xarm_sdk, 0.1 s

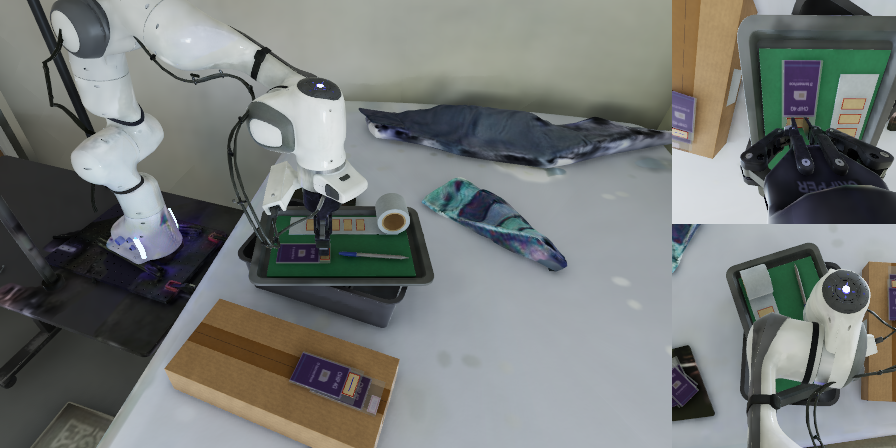R 585 -100 146, -1 0 -100, -32 95 0, 16. Camera 805 -671 714, -25 73 -64, 95 32 0
arm.set_servo_cartesian([584.9, -100.0, 145.6, -179.9, -0.3, -161.2])
arm.set_gripper_position(158)

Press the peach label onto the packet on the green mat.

arm.set_servo_cartesian([587.6, -101.2, 139.5, -179.6, -0.2, -161.2])
arm.set_gripper_position(152)
